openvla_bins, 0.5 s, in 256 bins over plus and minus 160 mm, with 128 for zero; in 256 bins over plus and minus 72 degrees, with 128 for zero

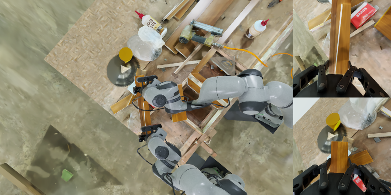R -36 -70 1404, -28 -26 92, 96 -15 25, 65. L 5 233 1413, -20 -13 97, 97 -15 18, 69. Camera 1494, 0 -7 -100

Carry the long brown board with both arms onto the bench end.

105 209 132 127 133 82 73 205 168 125 126 134 83 84
